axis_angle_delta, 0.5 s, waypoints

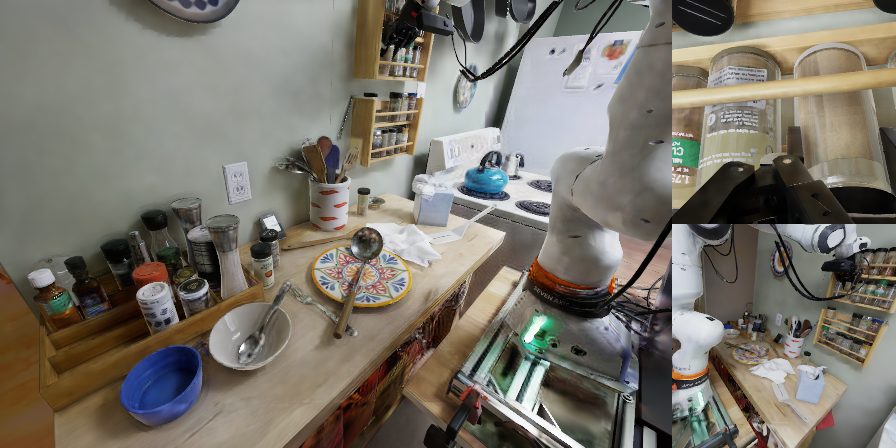R 668 -237 560, 68 -10 -73, 16 99 2, 45. Camera 17 634 456, 63 -63 -46, -70 -72 3

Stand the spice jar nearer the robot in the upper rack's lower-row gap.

position: 0.1 0.2 -0.1; rotation: -0.75 0.65 0.15 0.6; gripper: 6.0
